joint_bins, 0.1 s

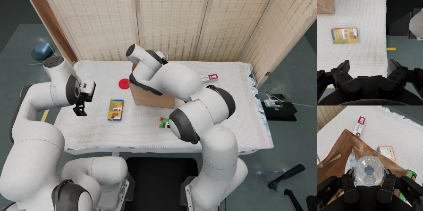R joints 40 22 -7 -99 -34 106 60, 574 -23 245, 17 -58 -80, -86 -48 17, 55. L joints 8 -43 13 -152 8 111 59, 306 378 319, 2 -1 -100, -100 -2 -2, 85. Camera -122 -13 1114, 50 3 -86, 8 -100 0

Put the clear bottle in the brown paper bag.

128 128 128 128 128 128 128 46 128 128 128 128 128 128 128 255
